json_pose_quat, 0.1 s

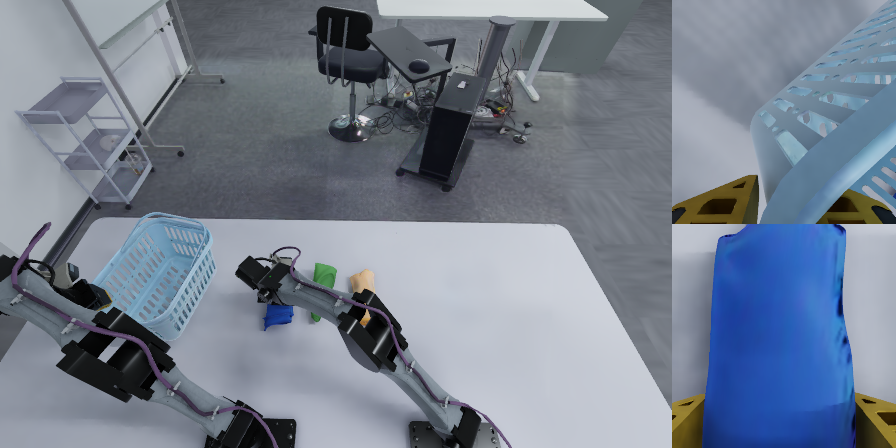R 351 205 27, 44 6 -89, 0 -100 -7, 61. L 220 581 198, 36 -4 -93, 63 -73 27, 18. Camera -86 40 874, 64 1 -77, 2 -100 0
{"right": {"position": [0.351, 0.205, 0.027], "rotation": [0.034, -0.973, 0.007, -0.228], "gripper": 0.061}, "left": {"position": [0.220, 0.581, 0.198], "rotation": [0.083, 0.916, 0.357, 0.165], "gripper": 0.018}}

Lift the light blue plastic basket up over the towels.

{"right": {"gripper": 0.020}, "left": {"position": [0.220, 0.582, 0.196], "rotation": [0.082, 0.915, 0.359, 0.164], "gripper": 0.000}}
